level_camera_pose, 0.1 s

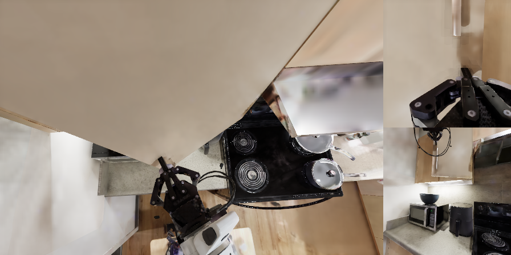R -73 449 46, -50 21 84, -86 1 -51, 0. Camera 1351, 0 96 29, 100 0 0
R482612261450521584414501449000

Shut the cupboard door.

R477611271456517588411500455000
